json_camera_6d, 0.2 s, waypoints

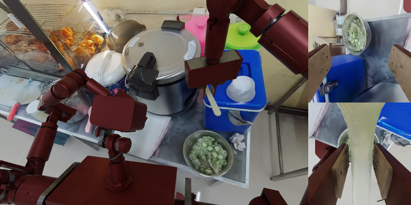R 180 -32 532, 18 58 79, 98 -21 -7, 23. L -56 72 644, 77 59 23, -49 33 81, 55. Base. Head -10 66. Camera 841, -15 -52 -84
{"right": {"position": [0.180, -0.032, 0.532], "rotation": [-0.124, -0.786, 0.606, 0.976, -0.207, -0.069], "gripper": 0.023}, "left": {"position": [-0.056, 0.072, 0.644], "rotation": [-0.405, 0.734, -0.545, -0.492, 0.328, 0.807], "gripper": 0.055}, "base": [0.000, 0.000, 0.000], "head": [-0.173, 1.151]}

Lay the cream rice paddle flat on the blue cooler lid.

{"right": {"position": [0.199, -0.080, 0.565], "rotation": [0.007, -0.838, 0.546, 0.988, -0.080, -0.135], "gripper": 0.016}, "left": {"position": [-0.056, 0.072, 0.644], "rotation": [-0.404, 0.734, -0.546, -0.492, 0.328, 0.806], "gripper": 0.055}, "base": [0.000, 0.000, 0.000], "head": [-0.173, 1.150]}
